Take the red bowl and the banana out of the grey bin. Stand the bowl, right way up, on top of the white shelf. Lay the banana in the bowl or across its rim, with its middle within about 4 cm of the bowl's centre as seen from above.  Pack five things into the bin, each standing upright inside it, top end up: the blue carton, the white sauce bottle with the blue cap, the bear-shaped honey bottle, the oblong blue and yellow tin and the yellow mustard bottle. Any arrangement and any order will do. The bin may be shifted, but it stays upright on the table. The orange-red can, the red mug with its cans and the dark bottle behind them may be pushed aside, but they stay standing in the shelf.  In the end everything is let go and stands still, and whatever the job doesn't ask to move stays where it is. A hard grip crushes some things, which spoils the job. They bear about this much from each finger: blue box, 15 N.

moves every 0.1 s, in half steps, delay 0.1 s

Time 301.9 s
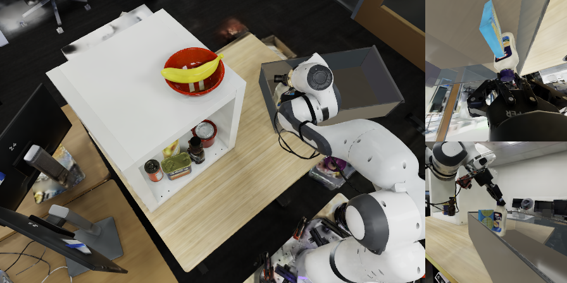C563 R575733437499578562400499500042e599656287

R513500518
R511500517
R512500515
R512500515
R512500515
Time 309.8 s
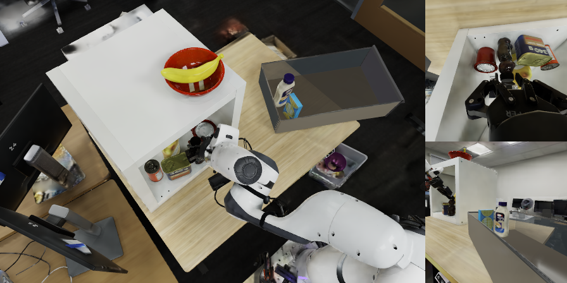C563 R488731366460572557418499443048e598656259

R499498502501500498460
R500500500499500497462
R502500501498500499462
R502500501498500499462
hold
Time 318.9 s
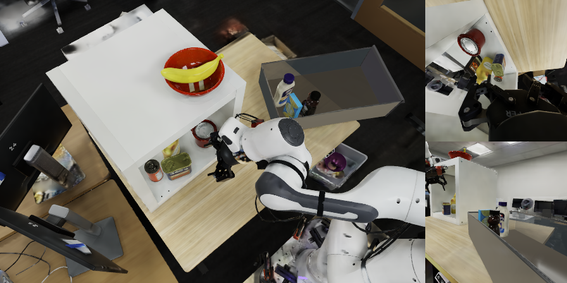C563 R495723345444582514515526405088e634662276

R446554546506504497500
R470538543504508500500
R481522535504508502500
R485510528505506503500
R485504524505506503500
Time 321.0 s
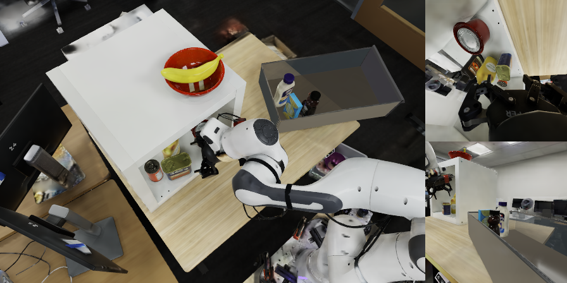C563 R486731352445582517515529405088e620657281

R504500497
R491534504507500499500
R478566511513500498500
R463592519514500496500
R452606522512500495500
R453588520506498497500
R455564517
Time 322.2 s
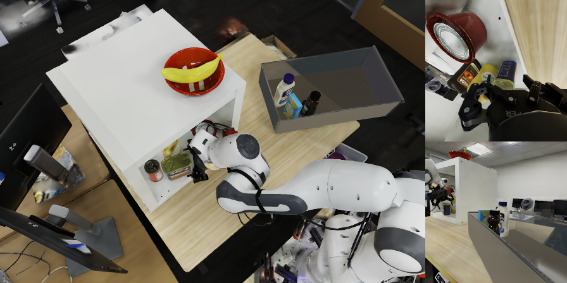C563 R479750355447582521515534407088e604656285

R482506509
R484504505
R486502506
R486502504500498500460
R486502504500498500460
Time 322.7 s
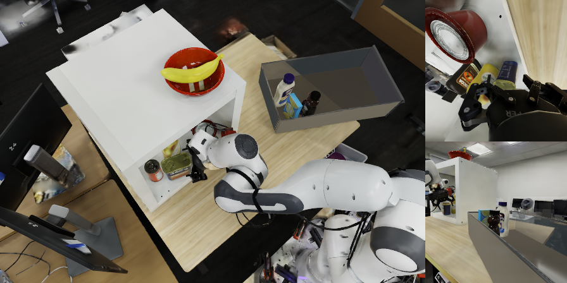C563 R478750355447582521515534407086e602656285

R489502503500498500460
R492502503500498500460
R497502501500498500460
R500502500500500500460
R500502500500500500460
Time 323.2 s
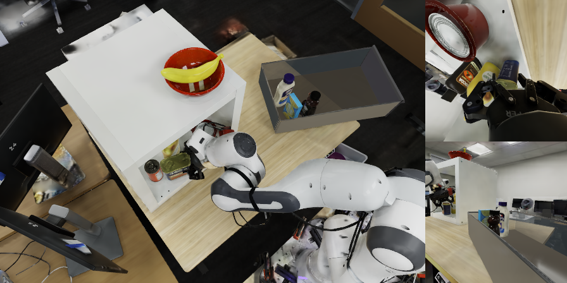C563 R476750356447582521516534407066e601656285

hold
R525466486
R548430473500504500490
R603414459500508500490
R653404450499514502490
R705406475499514506490
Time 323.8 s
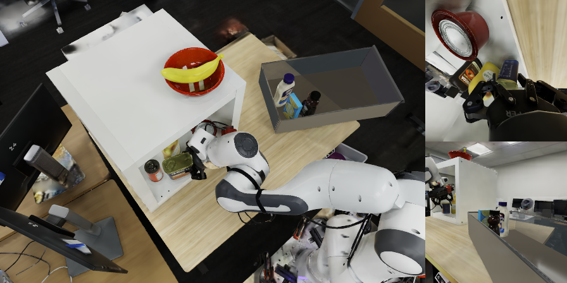C563 R483745354450583522514534407064e610657281

R739414502499514506490
R738424524501512507490
R725432533503510506490
R705440540503508506490
R690444546504508505490
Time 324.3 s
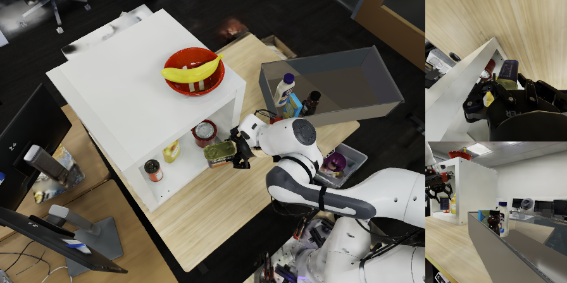C563 R519735361451583525506532405064e638664269

R679446560504508505490
R670446572505510503490
R662444588506512501490
R657440601504514500490
R655438613505516498490
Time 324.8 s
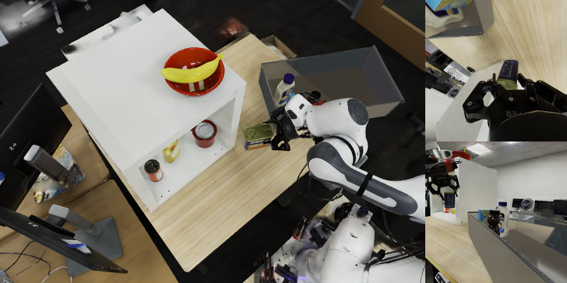C563 R550728376450582528500532405064e650672260

R655438622504518497490
R654442629505518496490
R652446632503520495490
R646448636501520494490
R640448637501518494490
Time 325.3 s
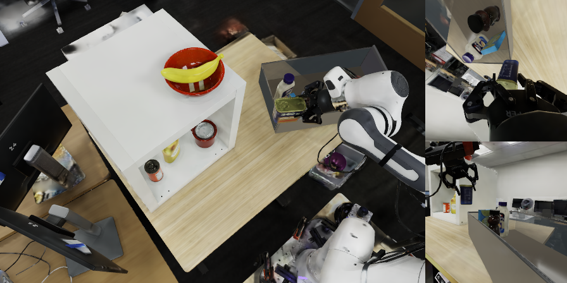C563 R578721398452581534489533406064e651672264

R635452643501518494490
R631454646500518496490
R614468648499516497490
R600478650499514497490
R574508652499508497490
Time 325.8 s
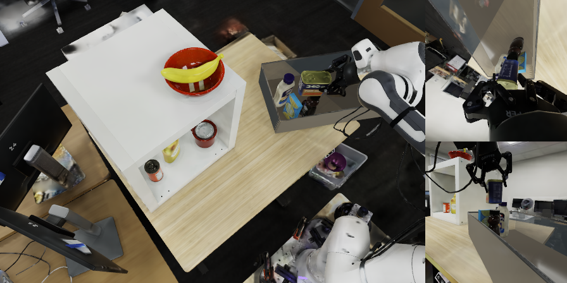C563 R603718425458581540479534408064e647669280

R557532654
R531566630499490497490
R514590607500478500490
R498618569501468503490
R491640543499464506490
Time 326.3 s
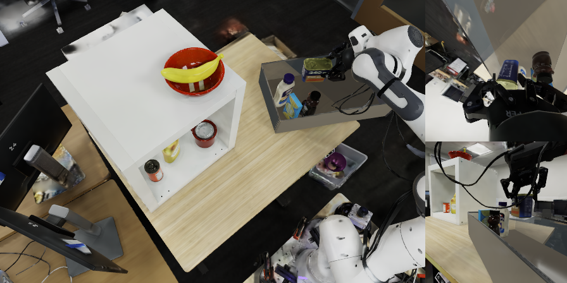C563 R611731448460583538483534408064e644674303

R490632515500472509490
R491612500502480510490
R497572501503492508490
R501544503504500505490
R502524505505504503490
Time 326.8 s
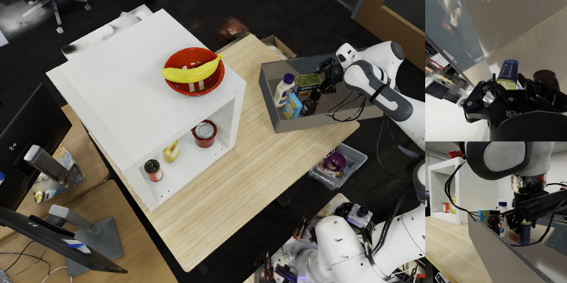C563 R609755449453583529497532405064e652685312

R501514507505504503490
R502510505505504503490
R503512506504504502490
R503508506
R504508505
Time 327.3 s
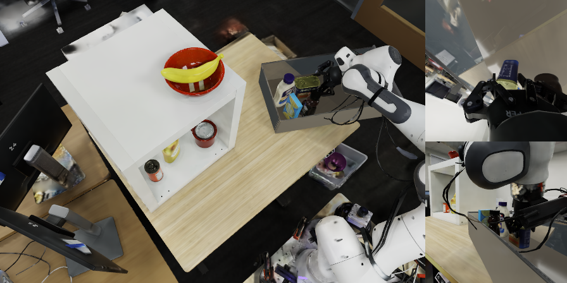C563 R609758450452583530497532405064e653687313

R504508505
R504508505
R504508505
R504508505
R503508504
R500506500
R499506497
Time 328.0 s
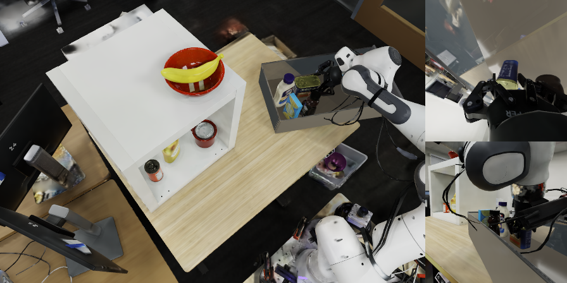C563 R609758451453582532496534406064e654687313

R500506496
R500506496
R500506496
R500506496
R500506496
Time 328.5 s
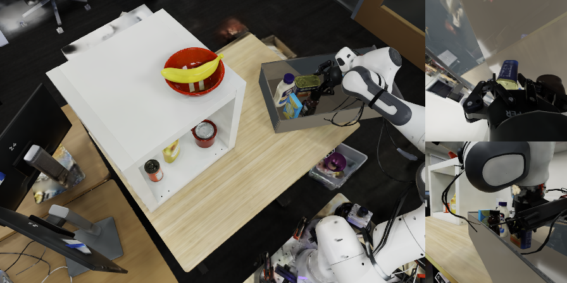C563 R609758451452582532495534406064e655688312

R500506496
R499502497498500499517
R500498500498500499517
R500498500498500499517
R502496501500500500511
R503448504
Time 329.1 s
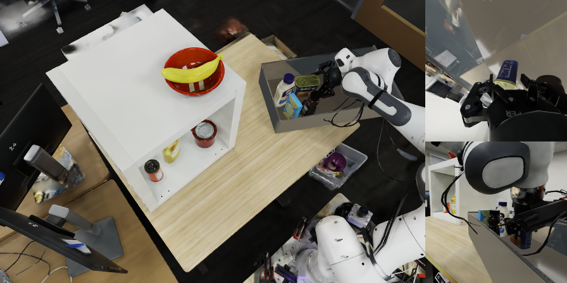C563 R609760450452582532495534406080e655689312

R504406505
R504378505
R506368501
R493354487491500495500
R476342476486502493500
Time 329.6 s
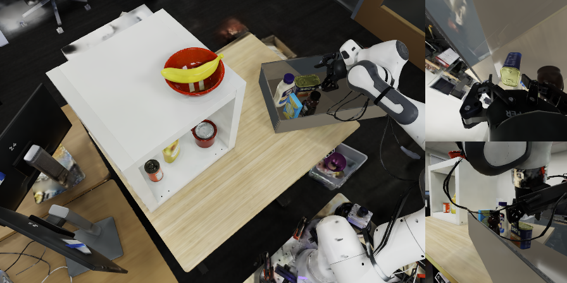C563 R609747451451580534494536407081e655687310

R430356440480508496500
R390374408474514498500
R365412370474518502479
R358448344477522506479
R368478331481522510482
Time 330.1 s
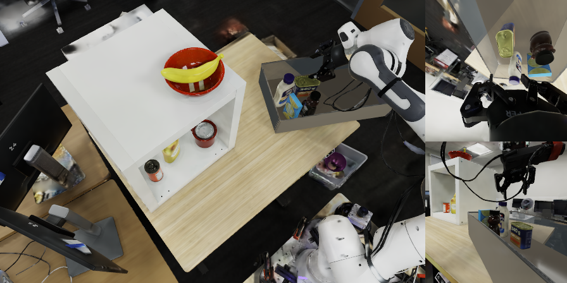C563 R592723440449581529487527404073e649678303

R377498334486524513491
R381506340489524517500
R378506345492524520500
R373502347491522525500
R370496348492520528500
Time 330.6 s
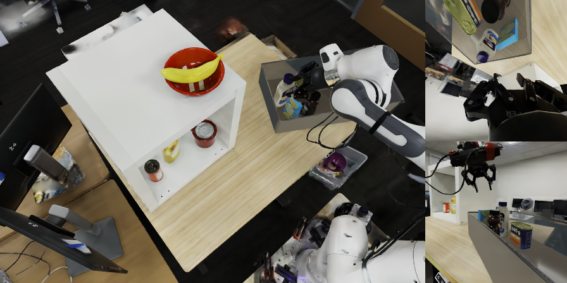C563 R566717410447578534470520407059e647669278

R371494346494518528500
R372492344496518529500
R375494343496518529500
R375498346494518528500
R375500351494518528500
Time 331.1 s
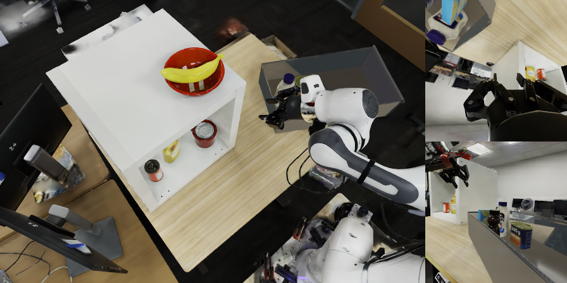C563 R543713386440568542457517411059e648670263

R376502358493518526500
R371504371493518526500
R366506386492518523500
R357510415491514522500
R349516443490512519500
